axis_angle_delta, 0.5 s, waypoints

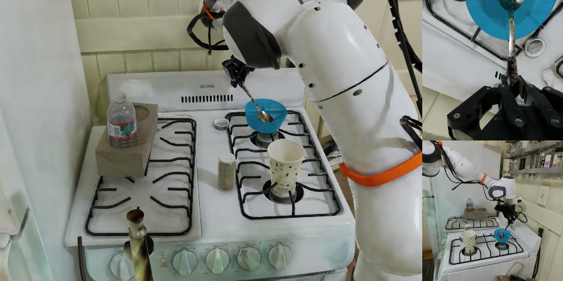R 732 34 146, 25 9 -96, -40 92 -1, 22. Camera -389 393 759, 80 -20 -57, -24 -97 0

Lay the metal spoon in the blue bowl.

position: 0.3 -0.1 -0.1; rotation: 0.93 0.18 -0.31 0.7; gripper: 0.0
